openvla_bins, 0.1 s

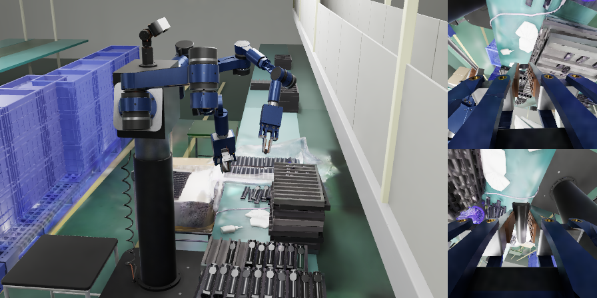R 6 74 1841, 6 69 72, -97 21 -12, 20. L 172 0 1929, -16 96 -23, 98 19 11, 13. Camera 928, 0 -94 -34

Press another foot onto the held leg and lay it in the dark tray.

128 128 128 128 128 128 0 124 126 132 128 126 129 22
